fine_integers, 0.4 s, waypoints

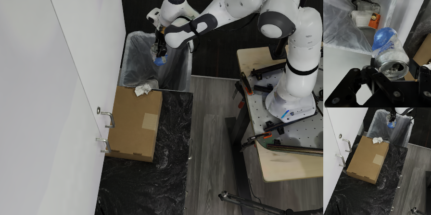R 530 -282 180, 21 1 -98, -2 100 0, 65. Camera 624 741 1714, -5 -43 -90, -99 11 0
53014,-28159,17981,-240,29256,52,6495

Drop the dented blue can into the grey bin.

52812,-39203,7981,-679,29545,34,6351
